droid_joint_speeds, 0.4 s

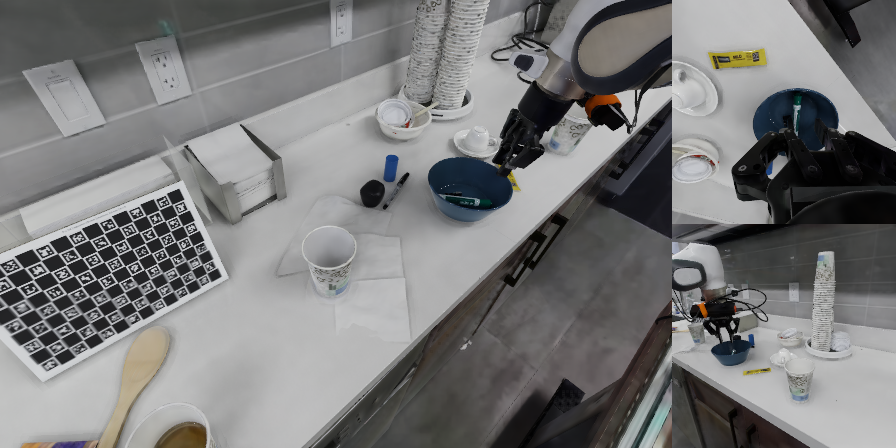R joints -3 -7 -2 -144 13 145 -58, 486 -16 120, 14 13 -98, -69 72 0, 37. Camera 267 607 556, 52 -44 -73, -64 -77 1

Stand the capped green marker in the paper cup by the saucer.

[0.00, 0.01, 0.00, 0.00, 0.01, 0.00, 0.00, 0.57]
